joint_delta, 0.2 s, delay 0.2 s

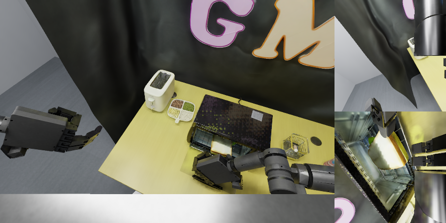R joints 127 -64 2 98 47 -43 98, 308 -249 108, 85 -38 -36, -32 -92 23, 62, tips -106 -39 151, -134 -102 148, -113 -123 145, -51 -80 41, -34 -101 42. L joints -102 -63 -128 111 -89 -132 -44, 354 402 364, 90 29 -33, 29 -96 -4, 163, tips -105 6 160, -199 182 118, -177 207 118, -47 84 40, -29 104 40. Torso joints 30. Base. Camera 36 0 850, 59 0 -81, 0 -100 0

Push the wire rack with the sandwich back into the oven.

R527501497479554510466498t500501500m500500501r500500500l500500499 L500500500500500500500499t500500500l500500499 B500500500
